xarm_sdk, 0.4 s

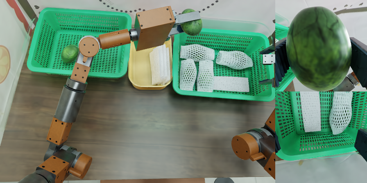R 489 -306 190, 22 7 -97, 97 -11 21, 87. L 585 -61 287, 25 -97 -1, -18 -6 98, 57. Camera 186 106 823, 34 -3 -94, -2 -100 2
right.set_servo_cartesian([489.3, -306.4, 189.8, 168.0, -5.2, 84.9])
right.set_gripper_position(845)
left.set_servo_cartesian([584.8, -61.0, 287.3, 90.5, -11.0, 14.6])
left.set_gripper_position(552)

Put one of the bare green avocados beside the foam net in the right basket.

right.set_servo_cartesian([489.0, -305.8, 187.4, 168.1, -5.2, 85.2])
right.set_gripper_position(848)
left.set_servo_cartesian([579.7, -55.6, 313.8, 80.5, 4.8, 19.7])
left.set_gripper_position(509)
